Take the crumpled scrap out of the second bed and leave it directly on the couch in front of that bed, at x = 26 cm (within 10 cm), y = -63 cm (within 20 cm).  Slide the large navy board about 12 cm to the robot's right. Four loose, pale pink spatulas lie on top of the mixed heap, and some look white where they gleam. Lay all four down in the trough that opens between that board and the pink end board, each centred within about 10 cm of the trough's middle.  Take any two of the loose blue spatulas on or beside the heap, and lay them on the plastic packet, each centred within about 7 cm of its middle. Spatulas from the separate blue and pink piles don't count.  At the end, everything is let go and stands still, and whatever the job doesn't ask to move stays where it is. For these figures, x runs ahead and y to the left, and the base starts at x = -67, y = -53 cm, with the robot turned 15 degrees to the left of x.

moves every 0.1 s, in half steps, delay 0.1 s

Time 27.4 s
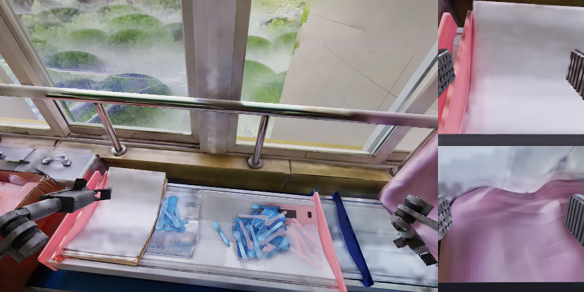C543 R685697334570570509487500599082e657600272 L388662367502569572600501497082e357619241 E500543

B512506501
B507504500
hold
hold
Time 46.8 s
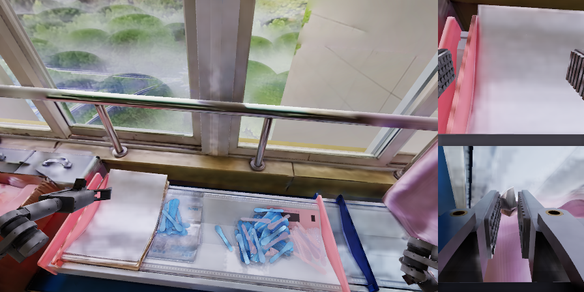C544 R680701300572568516479500598014e663599249 L390664362503569572600501495082e358621237 E500543

R489502474
R489500474500502502500
R489502474
R489502474498500502500
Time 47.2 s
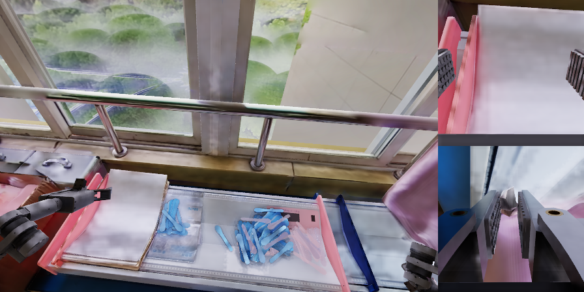C544 R679701295571569514480500598014e663599246 L390664362503569572600501495082e358621237 E500543

R489502472498502504500
R489500474
R489500474
R489502472500500502500
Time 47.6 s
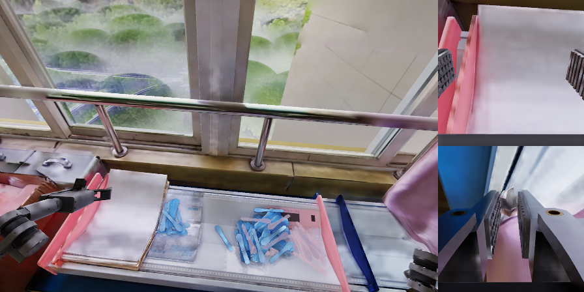C544 R676701290570570513481500598014e664598244 L390664362503569572600501495082e358621237 E500543

R489504472500502504500
R489504474e506494498
R489504474498502502500e506494500
R489504474
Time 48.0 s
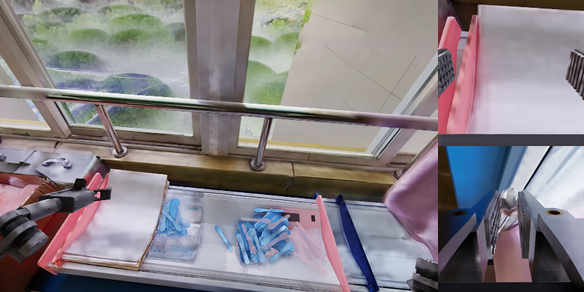C544 R673702284569571512482500598014e664598241 L390664362503569572600501495082e358621237 E500543

R489502476500500504500
R491510478
R491518478
R493520480498502502500
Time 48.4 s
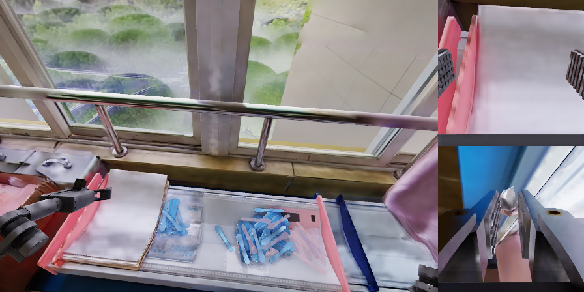C544 R671703280567573512482500598014e664597240 L390664362503569572600501495082e358621237 E500543

R489522480e496506502
R493518482e496506504
R496522490
R498526496
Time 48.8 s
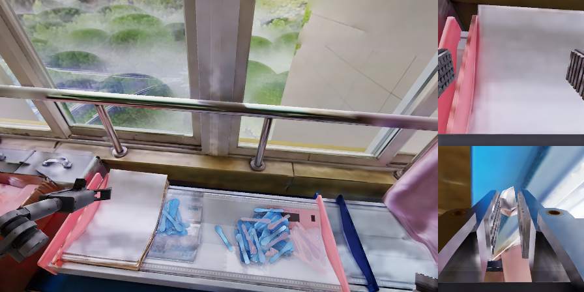C544 R670707275567574511483501599014e663599239 L390664362503569572600501495082e358621237 E500543

R498528496
R498528496
R498528496
R498528498
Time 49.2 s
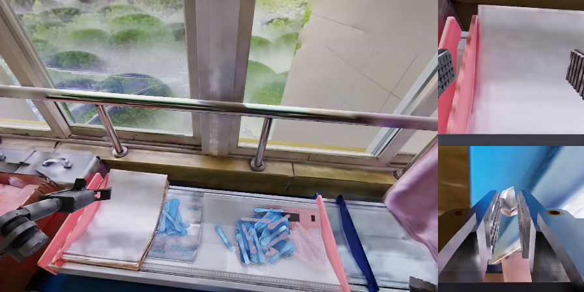C544 R670714275567573511483501599014e659603238 L390664362503569572600501495082e358621237 E500543

R498526500
R500524500
R500522500
R500520500
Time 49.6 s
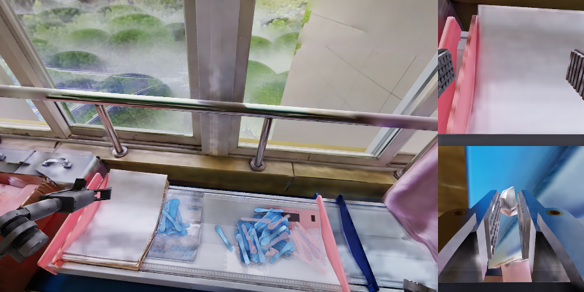C544 R670719275567573511483501599014e657605238 L390664362503569572600501495082e358621237 E500543

R500518500
R498514500
R498512500
R500512500
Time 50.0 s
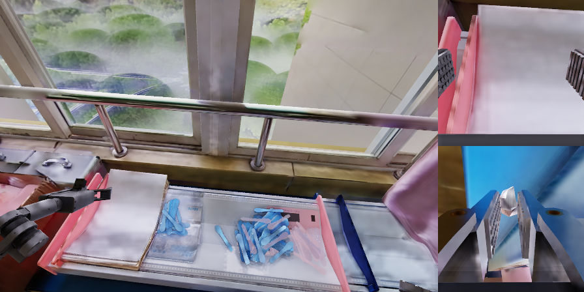C544 R670722275567573511483501599014e655607238 L390664362503569572600501495082e358621237 E500543

R500512500
R500512500
R500512500
R500510500
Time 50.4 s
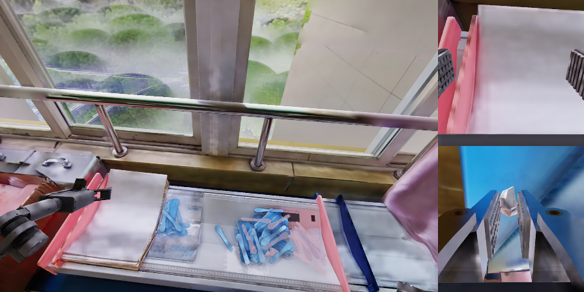C544 R670724275567573511483501599014e653608238 L390664362503569572600501495082e358621237 E500543

R500508500
R500510500
R500510500
R500510498
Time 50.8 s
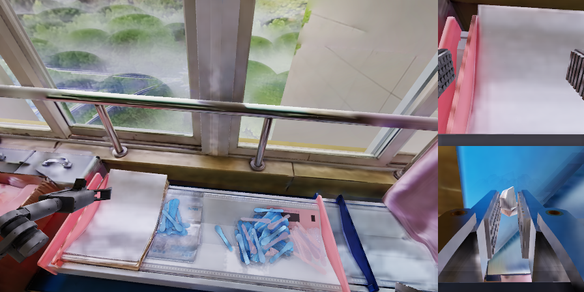C544 R670726275567574511483501599014e652609239 L390664362503569572600501495082e358621237 E500543

R500510500
R500510500
R498510500
R500508500
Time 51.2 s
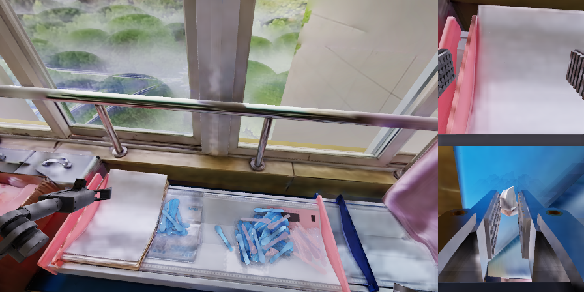C544 R670728275567574511483501599014e651610239 L390664362503569572600501495082e358621237 E500543

R500506500
hold
hold
hold
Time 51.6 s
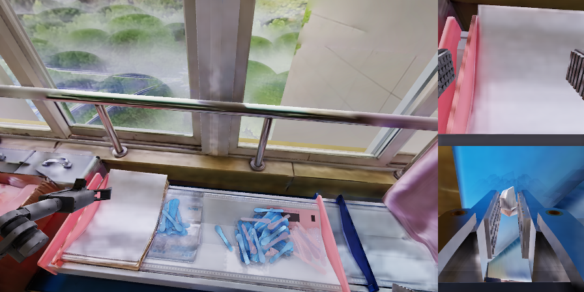C544 R670729275567574511483501599014e651611239 L390664362503569572600501495082e358621237 E500543

hold
R500500500500500500519
R500500500500500500519
R500500500500500500514
hold
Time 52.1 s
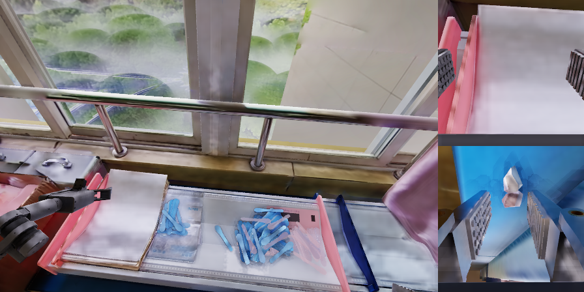C544 R670729275567574511483501599030e651611239 L390664362503569572600501495082e358621237 E500543

hold
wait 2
R498464500
R494426498
R496404500
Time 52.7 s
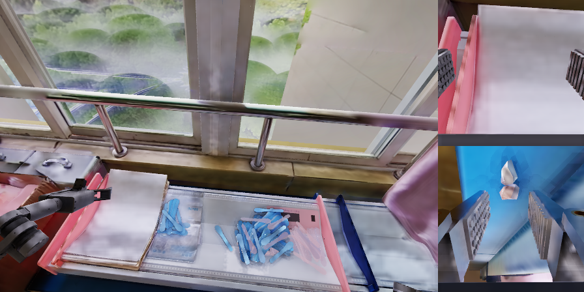C544 R668724276567574511484500599031e653608239 L390664362503569572600501495082e358621237 E500543

R494394500
R483404519500500506500
R474414537500502510500
R480448535500502508500
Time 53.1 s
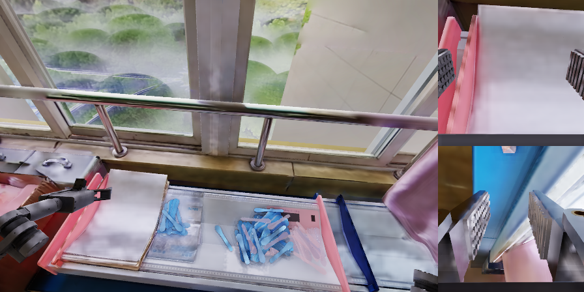C544 R664700278564576509485500599031e664598241 L390664362503569572600501495082e358621237 E500543

R485482529500502508500
R487490525500504510500e516480535
R487490525500502510500e516478539
R489488527500502508500
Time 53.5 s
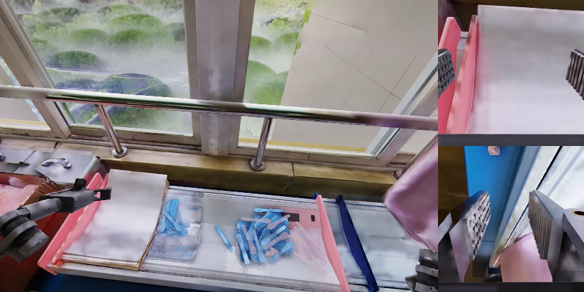C544 R662697283559580508487500599031e667593247 L390664362503569572600501495082e358621237 E500543

R489492523500502506500
R487496523500502506500
R485498525500502508500e507486534
R485498527500502508500e508482538
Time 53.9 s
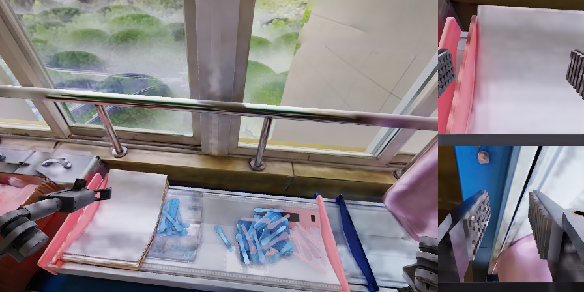C544 R658696288554584507489499599031e669590252 L390664362503569572600501495082e358621237 E500543

R489494527498502508500
R487496527500502508500
R487496525500502506500
R485496525500502506500
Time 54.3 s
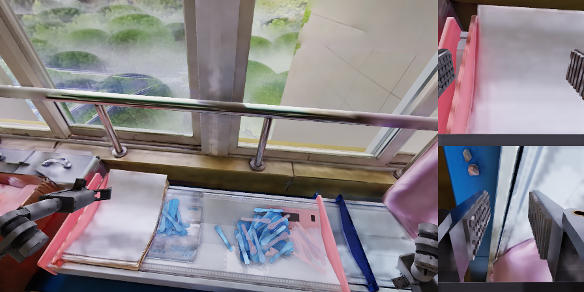C544 R655695293549587506491499600031e670588258 L390664362503569572600501495082e358621237 E500543

R487496527500502508500
R487498525500504508500e505480532
R487496525500504506500e504480534
R487496527500500508500
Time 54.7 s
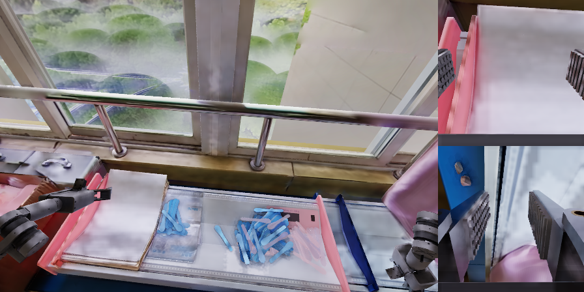C544 R651694298544590504494498600031e671585262 L390664362503569572600501495082e358621237 E500543

R487496525500502508500
R487496523498504506500
R485498525500502508500
R485496527500502508500
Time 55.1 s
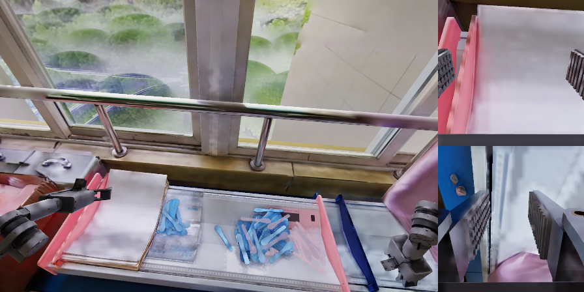C544 R648694302539592503496498600031e671583266 L390664362503569572600501495082e358621237 E500543

R487496525500502506500e501484524
R487496525500502508500e501482526
R487496525500502508500
R487498525500502506500
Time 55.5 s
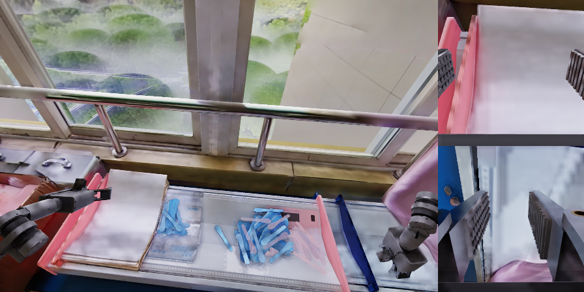C544 R645693308532595502498498600031e671580270 L390664362503569572600501495082e358621237 E500543

R485496525500502508500
R485496525500502508500
R489496523498502506500
R485496525498504508500
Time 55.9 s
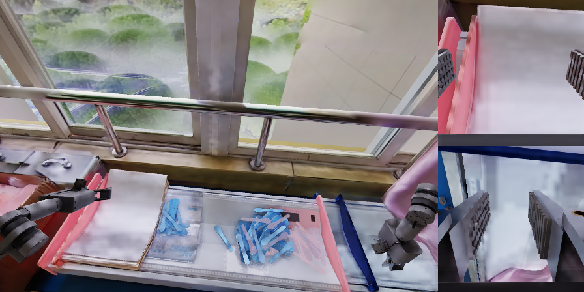C544 R642692312528596501499499600031e671579272 L390664362503569572600501495082e358621237 E500543

R485498525500504508500
R487498525500502508500e499488518
R487496523500502508500e499488518
R487494527500502506500
